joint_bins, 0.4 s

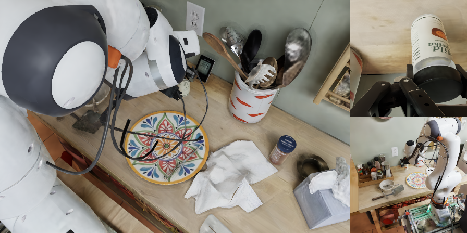R joints 0 2 6 -144 -41 174 48, 555 91 127, 46 -3 -89, 5 100 0, 50. Camera 15 -271 821, 46 34 -82, 60 -80 1

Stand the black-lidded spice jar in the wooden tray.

138 109 136 114 132 120 136 27
